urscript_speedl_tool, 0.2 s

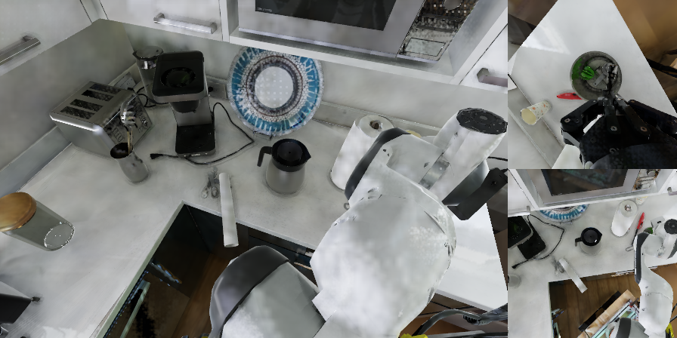R 468 602 326, 24 97 7, -80 24 -55, 8. Camera 815, 0 81 59, 100 0 0

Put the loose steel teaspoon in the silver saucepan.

speedl(in_tool([0.029, -0.027, 0.033, -0.01, 0.08, -0.14]), a=5)
rq_move(254)
